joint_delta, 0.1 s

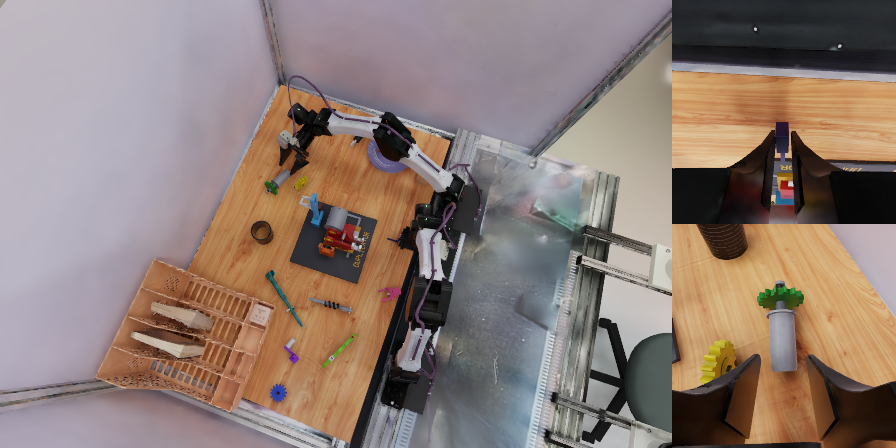R joints -6 147 124 -29 -65 -51, 586 -220 60, 34 87 -35, 93 -36 0, 49. L joints -79 123 94 -59 -1 100, 117 -102 29, 1 -3 -100, -2 100 -3, 12. Camera 214 303 1349, 10 -28 -95, -94 -34 0

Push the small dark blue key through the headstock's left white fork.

R500500500500500500499 L496510483510502510488
